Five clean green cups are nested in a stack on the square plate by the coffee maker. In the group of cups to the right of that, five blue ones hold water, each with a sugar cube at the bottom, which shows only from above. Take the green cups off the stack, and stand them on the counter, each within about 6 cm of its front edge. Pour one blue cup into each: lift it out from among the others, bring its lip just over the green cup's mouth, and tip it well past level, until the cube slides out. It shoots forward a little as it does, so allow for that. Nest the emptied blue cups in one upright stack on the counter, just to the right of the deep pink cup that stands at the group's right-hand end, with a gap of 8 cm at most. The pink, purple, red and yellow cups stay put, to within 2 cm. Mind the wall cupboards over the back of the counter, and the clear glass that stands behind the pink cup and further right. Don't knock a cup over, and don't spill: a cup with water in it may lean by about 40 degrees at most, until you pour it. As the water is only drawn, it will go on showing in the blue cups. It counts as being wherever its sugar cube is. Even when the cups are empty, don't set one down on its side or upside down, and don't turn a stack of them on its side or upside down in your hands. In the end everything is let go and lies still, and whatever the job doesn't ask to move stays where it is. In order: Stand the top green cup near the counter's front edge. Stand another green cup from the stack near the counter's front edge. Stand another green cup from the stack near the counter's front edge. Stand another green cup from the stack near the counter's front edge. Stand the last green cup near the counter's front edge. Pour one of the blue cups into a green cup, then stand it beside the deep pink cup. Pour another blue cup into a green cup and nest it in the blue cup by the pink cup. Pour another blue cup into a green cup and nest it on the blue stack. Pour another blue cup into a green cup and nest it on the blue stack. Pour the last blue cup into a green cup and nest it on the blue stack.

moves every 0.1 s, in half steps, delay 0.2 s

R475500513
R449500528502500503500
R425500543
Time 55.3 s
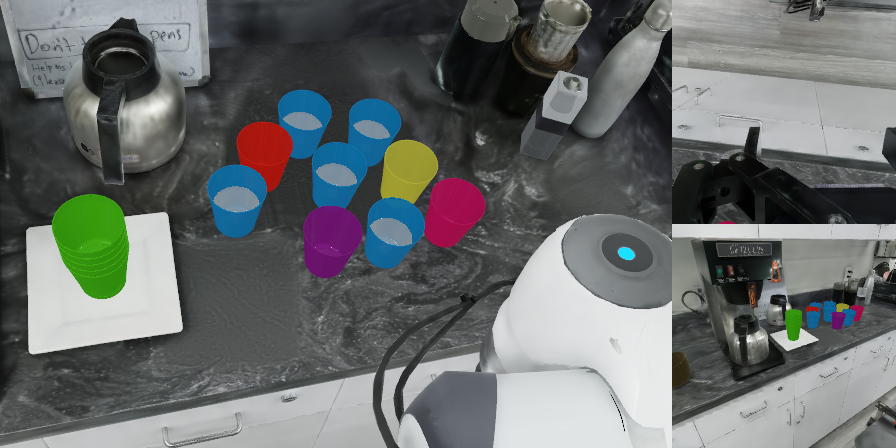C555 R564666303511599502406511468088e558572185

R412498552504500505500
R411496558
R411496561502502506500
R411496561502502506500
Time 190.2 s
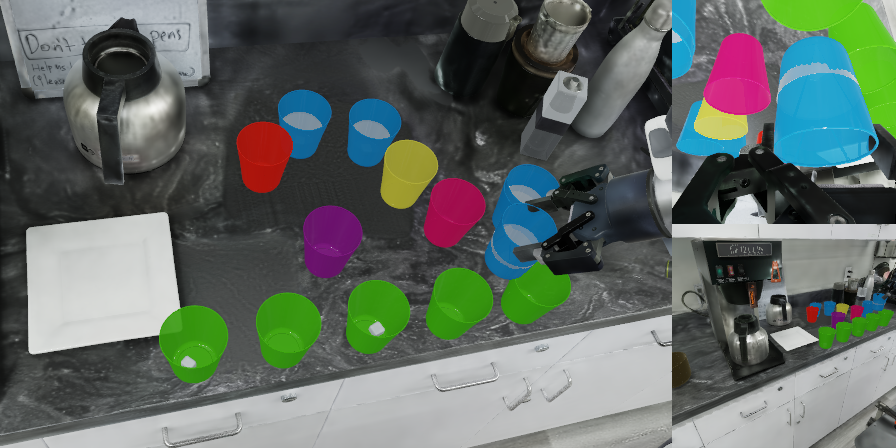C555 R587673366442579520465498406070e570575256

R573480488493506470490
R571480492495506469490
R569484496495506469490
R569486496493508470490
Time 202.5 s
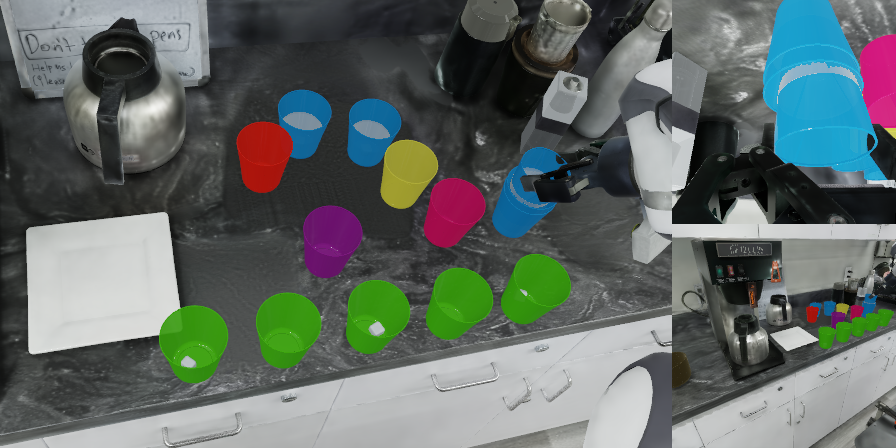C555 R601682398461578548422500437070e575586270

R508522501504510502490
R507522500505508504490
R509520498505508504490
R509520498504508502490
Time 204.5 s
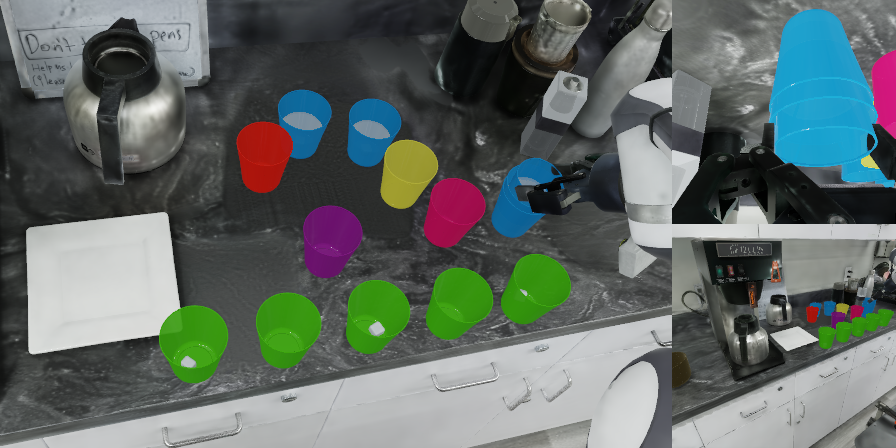C555 R602689399461577551420500440070e577588271

hold
hold
R499502498500500500519
R499502498500500500519
R500502497500500500519
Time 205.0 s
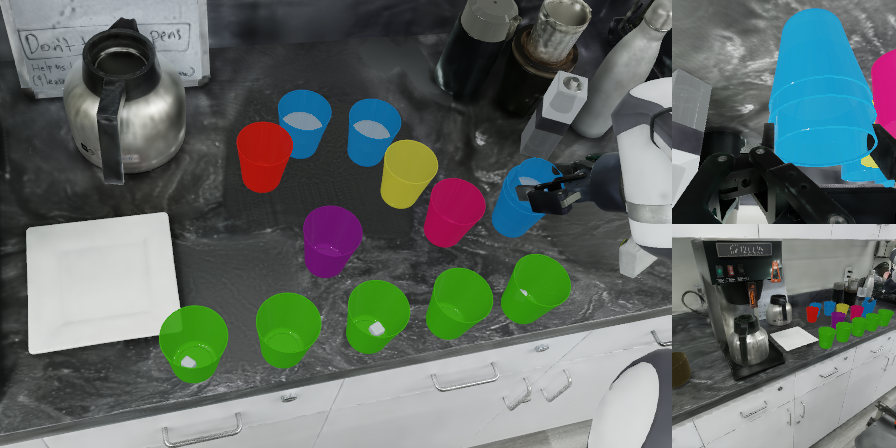C555 R602688399461577551420500440070e576588271

R500500500500500500512
R497472502
R491446504
R463444514
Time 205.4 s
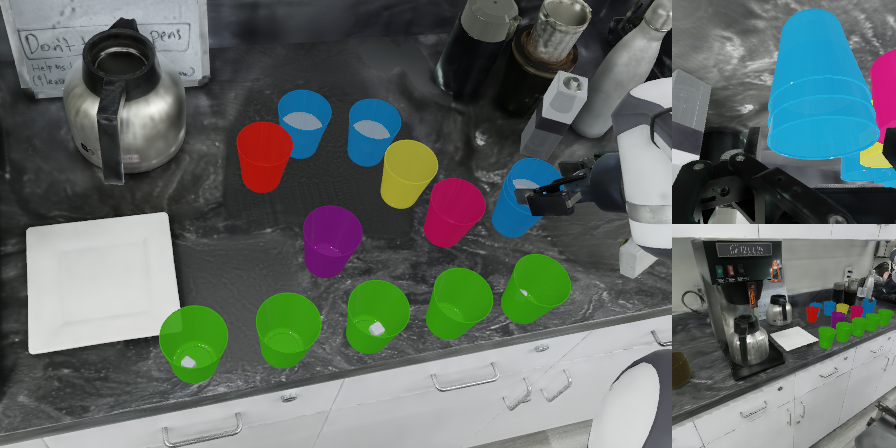C555 R602688399462577551420500440089e576587271

R438450523496498501500
R414474531493496500500
R402494535491496502500
R402510540493498500500
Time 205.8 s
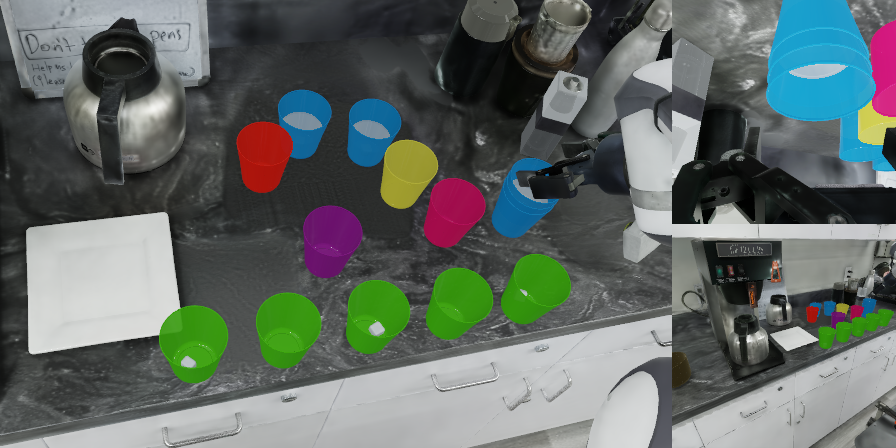C555 R598680401462576553421502439089e574585269

R410516544493500498500
R416520547493500498500
R417526549493500498500
R418528553
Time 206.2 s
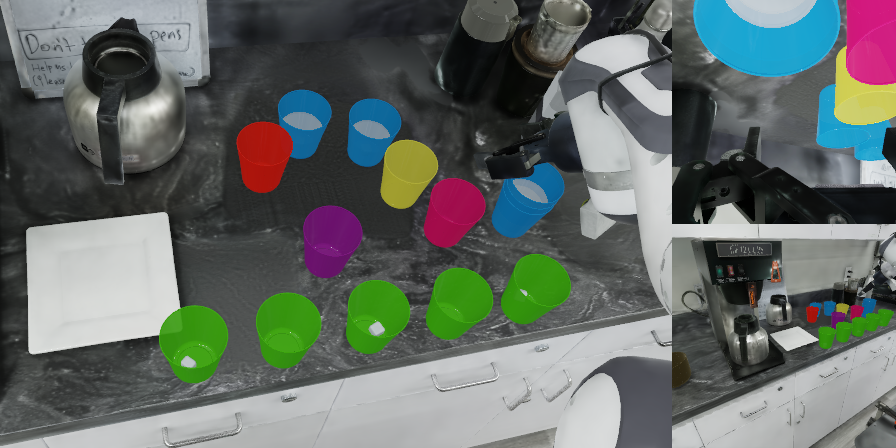C555 R583678405460576550423501436089e569584270

R419528559496500498500
R419528565
R420526566
R444524556
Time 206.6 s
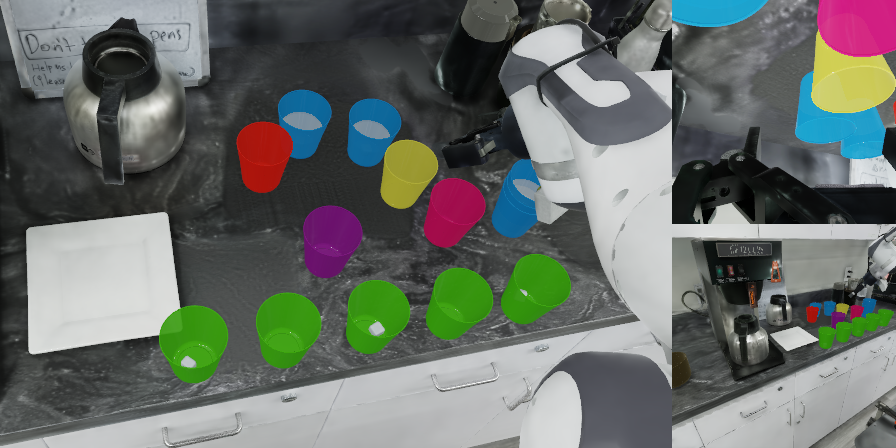C555 R569680409459577548424501435088e566586273

R450526554497502500500
R458528551
R458528551497502500500
R467526547
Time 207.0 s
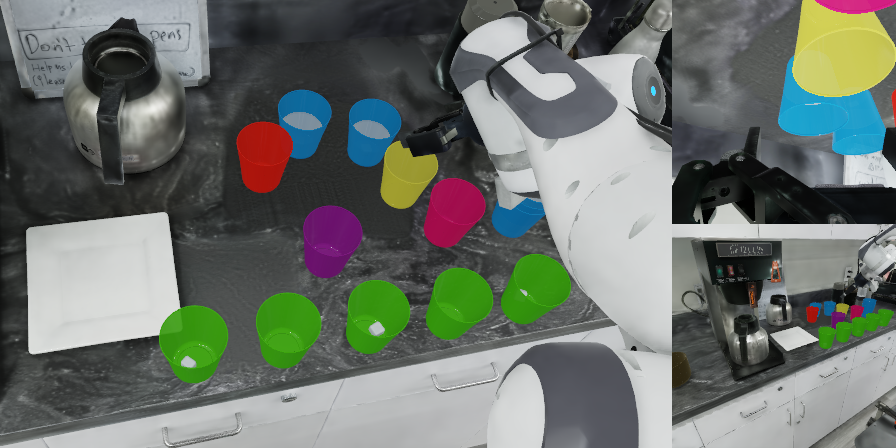C555 R559682414459578548425501434088e563588276

R472530543
R478534538
R483534535
R485534533497504500500
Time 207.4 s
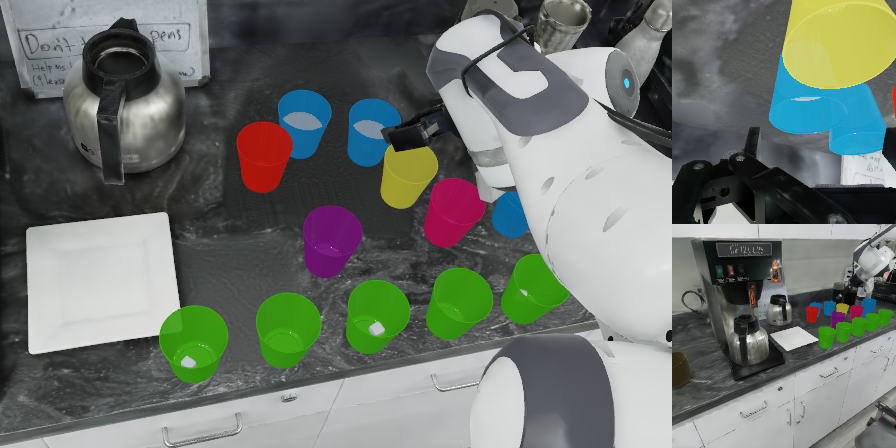C555 R554684417459578547426501433088e561590279

R485532533
R485530533
R485528533
R485528533
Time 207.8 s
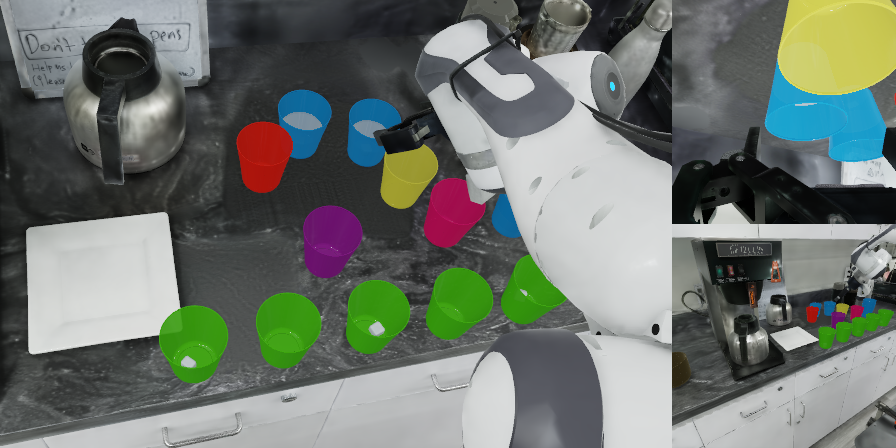C555 R552687418459578547426501433088e561592280

R488524531
R491520529
R496516528
R497514527
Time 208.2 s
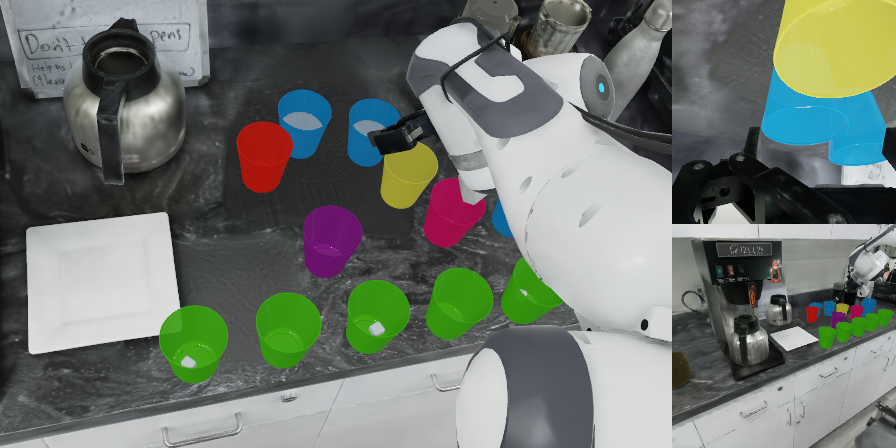C555 R550689418459578547426501433088e561593281

R498512524
R499510518
R498504511
R501500504
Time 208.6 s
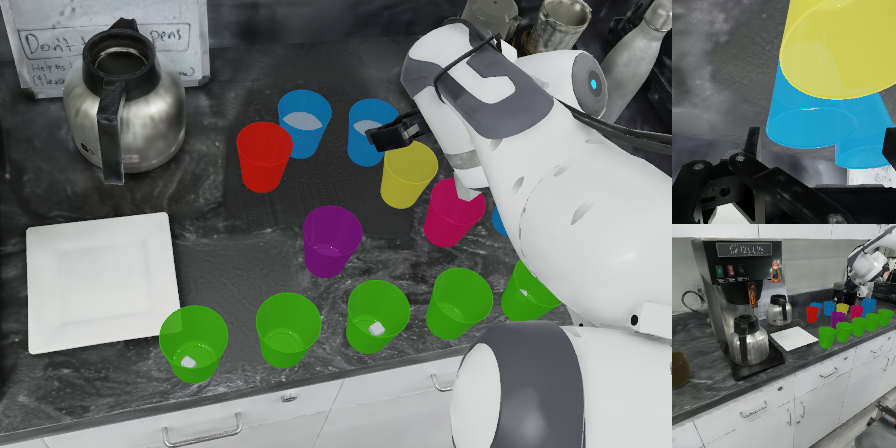C555 R550690421459579547425500434088e561595283

R500496500
R500496497
R501496494
R500498493
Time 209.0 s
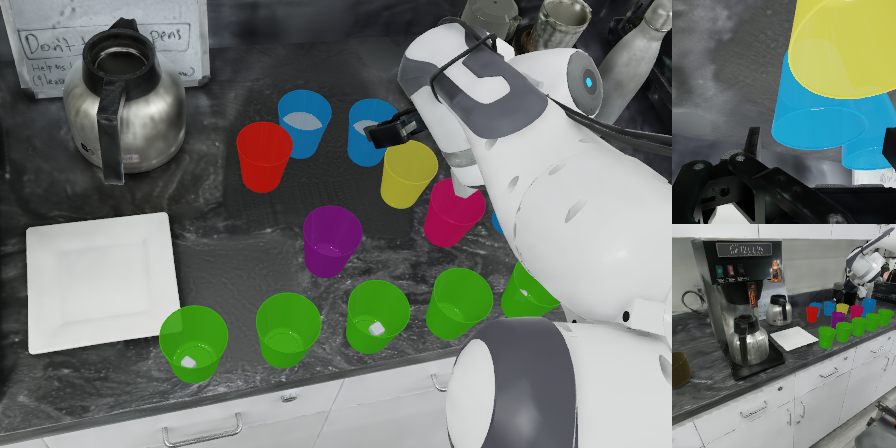C555 R550691423460578547424500435088e560597284

R500498493
R500498493
R500498493
R500498493
R500498493
R491510502
R486518508
R483522510
R483528515
R485530521
R489528526
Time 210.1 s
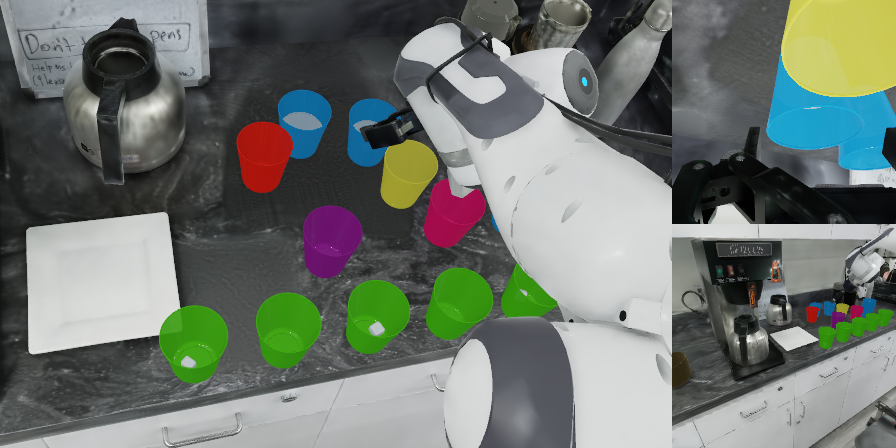C555 R548692422459578547425500434088e560597285

R491524529
R491522532
R491520532
R491520532
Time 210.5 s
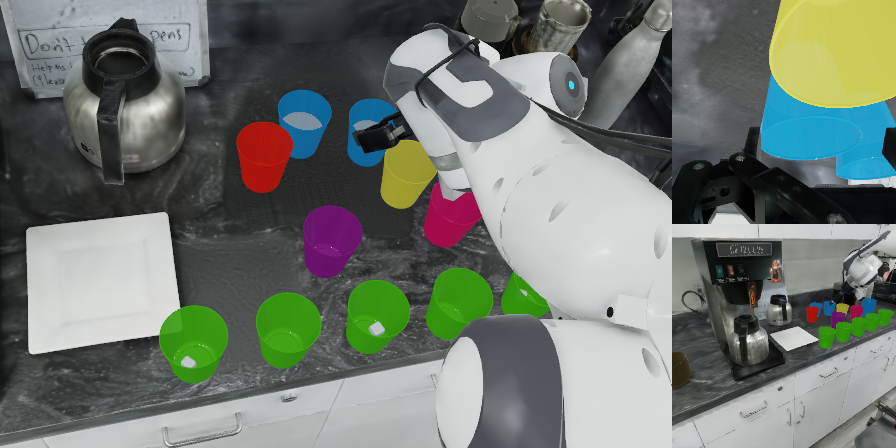C555 R546695423459579546425500434088e559599286

R493518528
R496514525
R498512521
R499510518
